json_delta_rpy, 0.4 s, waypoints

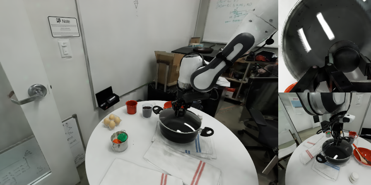R 637 -148 144, 0 0 -100, 58 81 0, 46. Camera 446 528 617, 53 -72 -45, -80 -60 1

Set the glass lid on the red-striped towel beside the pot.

{"arm": {"position": {"x": -14.5, "y": 12.6, "z": 54.4}, "rotation": {"roll": 0.1, "pitch": 0.2, "yaw": 0.0}, "grip": 0.07}}
